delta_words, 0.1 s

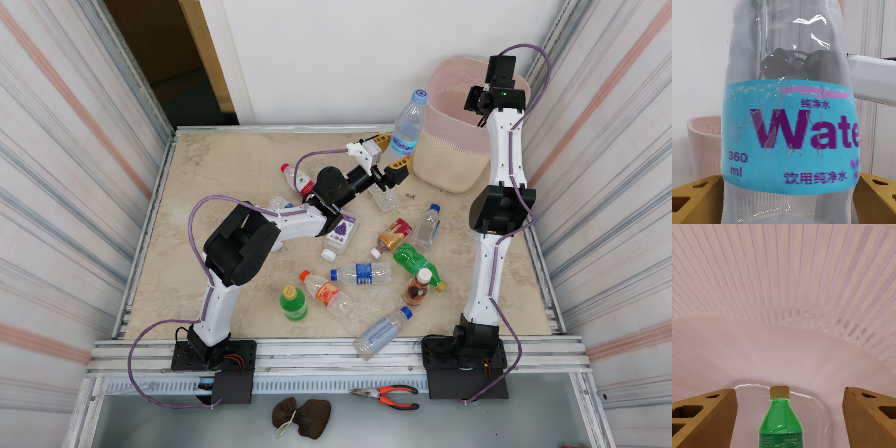R 410 727 798, 25 66 71, 94 1 -34, 51. L 140 652 567, 80 -34 49, 51 -4 -86, 60. Camera 962, -1 87 49, 100 1 0

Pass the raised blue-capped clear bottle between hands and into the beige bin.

R left 30 up 34 away 1 tipaway 4 ccw 3 tipright 1 open 21 L right 0 close 4
